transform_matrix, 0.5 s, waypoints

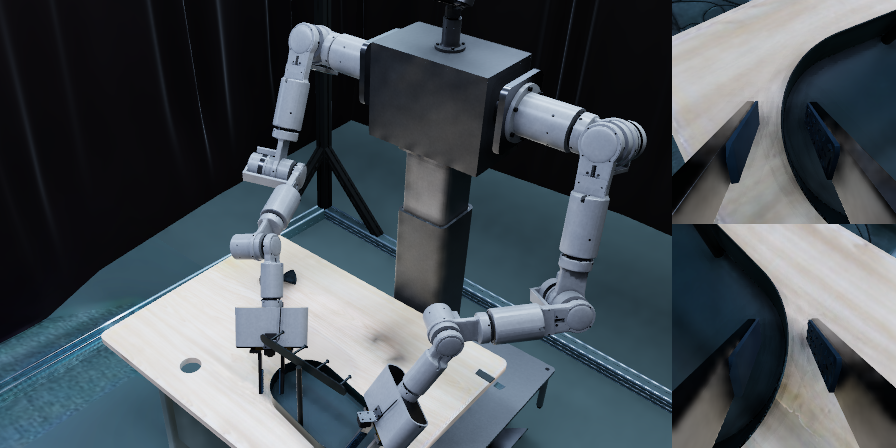R 553 -34 21, 46 41 -79, 66 -75 -1, 36. L 567 225 22, 47 -31 -82, -55 -83 0, 36. Base. Camera 1345 862 1276, -62 -55 -56, -66 75 0
right matrix: 0.597 0.658 0.459 0.553 0.516 -0.753 0.408 -0.034 0.614 -0.007 -0.789 0.021; gripper: 0.036
left matrix: 0.689 -0.551 0.471 0.567 -0.453 -0.835 -0.314 0.225 0.565 0.003 -0.825 0.022; gripper: 0.036
base: 0.000 0.000 0.000

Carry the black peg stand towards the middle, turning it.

right matrix: 0.605 0.652 0.456 0.554 0.509 -0.758 0.408 -0.033 0.612 -0.014 -0.791 0.023; gripper: 0.035
left matrix: 0.732 -0.375 0.568 0.559 -0.302 -0.927 -0.223 0.233 0.610 -0.008 -0.792 0.026
base: -0.001 0.000 0.000
